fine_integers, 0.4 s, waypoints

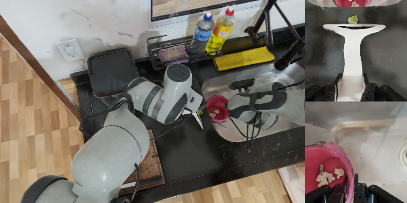R 547 -437 -52, 26 14 -96, -1 -99 -14, 13. L 533 -137 103, -1 -8 -100, -100 0 1, 41. Camera 221 41 1033, 38 -10 -92, -24 -97 0
54651,-43725,-5195,-29737,387,-3933,1255,53321,-13683,10319,21832,-21748,787,4143

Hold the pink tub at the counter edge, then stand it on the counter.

54286,-43689,-4912,-29776,415,-4085,26,53331,-18535,8699,21079,-20947,2188,239
